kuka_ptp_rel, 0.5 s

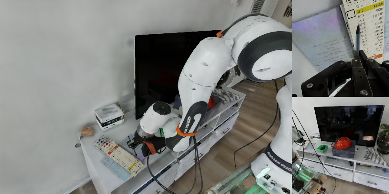R joints 65 42 -20 -127 -20 191 65, 440 -413 100, 20 -33 -92, 97 18 15, 7. Camera 644 51 731, -42 -74 -53, -89 46 5

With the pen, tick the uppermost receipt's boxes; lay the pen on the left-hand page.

PTP_REL {A1 11.38, A2 6.49, A3 -9.29, A4 0.81, A5 0.70, A6 4.94, A7 -3.06}
GRIP(0.3)
